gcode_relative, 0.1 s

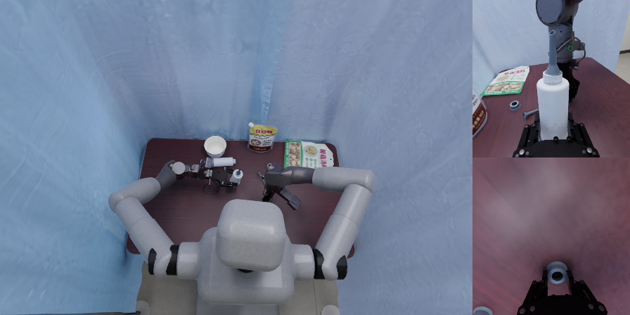R 353 -130 21, -1 0 -100, -77 64 1, 30. L 408 32 117, -9 -98 -15, -99 10 -8, 43. Camera -124 41 1285, 48 -1 -88, 2 -100 2

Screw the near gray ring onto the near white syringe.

T1 G91 G1 X0.4 Y0.0 Z1.0 A-0.1 B-0.1 C0.0 S0.0
T2 G91 G1 X0.0 Y0.0 Z0.0 A0.0 B0.0 C0.0 S0.0
